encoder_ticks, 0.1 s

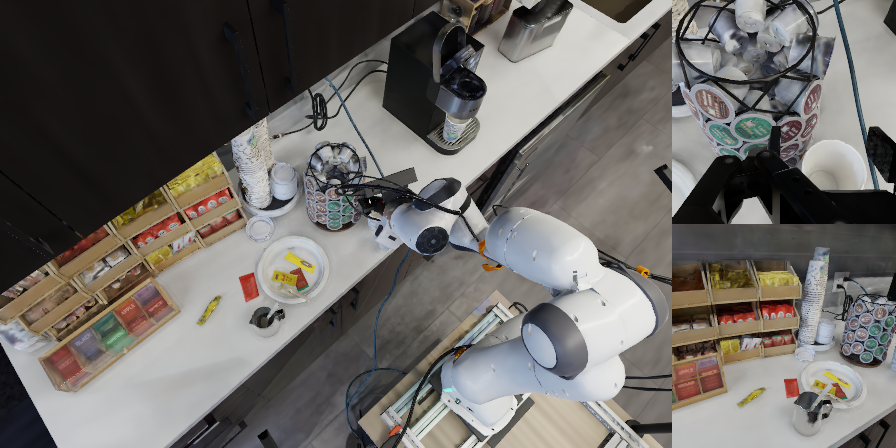R joints -6 -18 -12 -148 -116 176 -67, 514 -89 286, 73 -25 -63, -32 -95 0, 66. Camera 100 388 1344, 34 -28 -90, -63 -77 0
1979,1844,1915,363,733,4054,1286,66

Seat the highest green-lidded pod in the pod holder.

1963,1874,1972,352,851,4041,1212,66
